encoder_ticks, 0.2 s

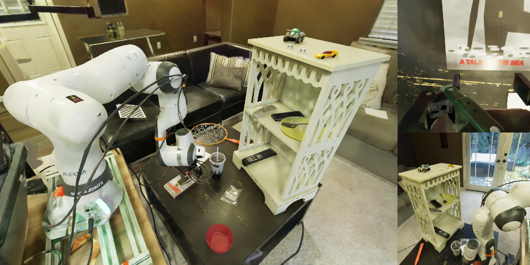R joints 32 81 -11 -104 -21 196 42, 460 212 33, 18 3 -98, -19 98 0, 66. Camera 83 -496 912, 41 70 -59, 86 -51 -2
2417,2971,1922,869,1807,4278,2529,66

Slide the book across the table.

2419,3009,1921,916,1818,4280,2532,66
